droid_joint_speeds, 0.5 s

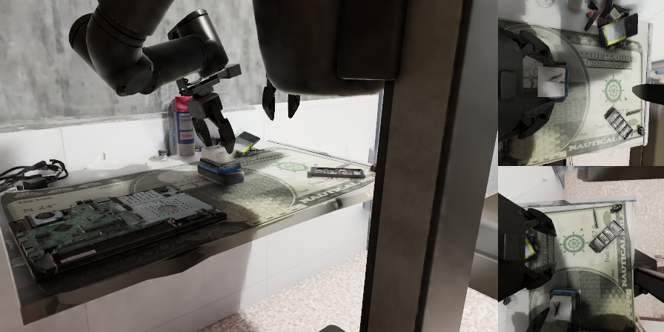R joints -68 -59 77 -105 22 -45 82, 374 -235 151, 0 0 -100, 0 100 0, 69. L joints -41 21 -65 -108 -26 72 -75, 381 -22 75, -2 -33 -94, -100 -1 2, 90. Camera -418 504 306, 76 -59 -27, -61 -79 0

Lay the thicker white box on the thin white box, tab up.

[0.00, 0.00, 0.00, 0.00, 0.00, 0.00, 0.00, 0.25, -0.46, 0.44, -0.12, -0.31, 0.09, -0.39, -0.45, 0.03]
